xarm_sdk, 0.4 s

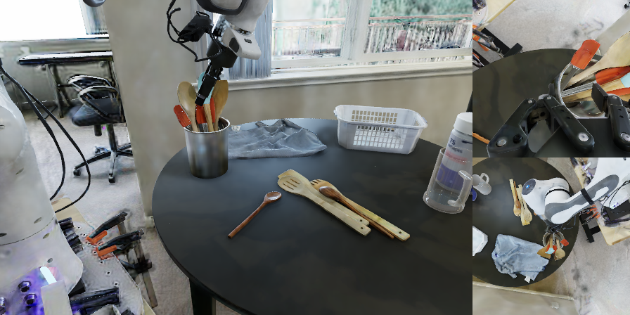R 469 85 269, -20 46 -86, 75 64 17, 53. Camera 10 -572 495, 59 67 -46, 74 -67 -2
arm.set_servo_cartesian([468.9, 84.6, 268.7, 168.6, -28.2, 136.1])
arm.set_gripper_position(518)

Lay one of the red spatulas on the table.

arm.set_servo_cartesian([467.6, 120.8, 243.7, 170.6, -37.7, 120.3])
arm.set_gripper_position(521)
